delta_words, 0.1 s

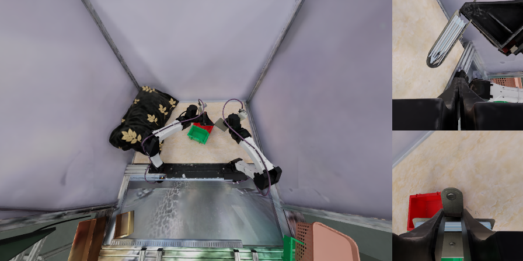R 215 707 484, 14 44 89, 79 49 -37, 20. L 98 704 449, 94 31 17, 35 -82 -46, 0. Camera 972, -3 87 49, 100 4 0

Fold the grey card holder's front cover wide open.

R down 1 tipnear 1 close 20 L right 2 up 15 away 8 tipaway 2 tipright 3
